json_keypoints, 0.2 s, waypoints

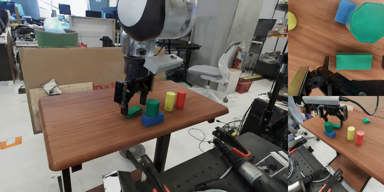R 524 82 19, 0 0 -100, -42 91 0, 83. Camera 112 310 273, 78 -49 -40, -50 -86 9
{"arm": {"points": [524.8, 82.5, 139.1, 545.9, 35.5, 19.0, 502.8, 129.4, 19.2]}}

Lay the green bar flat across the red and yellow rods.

{"arm": {"points": [530.3, 82.8, 132.0, 551.9, 34.9, 12.4, 509.4, 129.3, 11.7]}}
